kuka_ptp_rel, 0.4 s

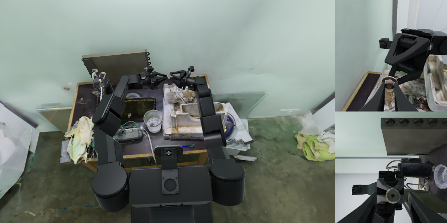R joints -44 5 10 -65 -101 -18 59, 622 -41 267, 41 91 0, 1 0 -100, 43. L joints 67 -14 -58 34 48 -63 5, 619 -3 265, 20 -98 -8, -98 -20 0, 12. Camera -119 -3 1198, 48 0 -88, -4 -100 -2

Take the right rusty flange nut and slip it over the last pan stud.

R: PTP_REL {A1 0.01, A2 -1.14, A3 0.55, A4 -0.11, A5 0.52, A6 -0.08, A7 -1.07}
R: GRIP(43.6)
L: PTP_REL {A1 0.05, A2 0.14, A3 0.01, A4 -0.14, A5 0.16, A6 -0.26, A7 0.02}
L: GRIP(0.0)
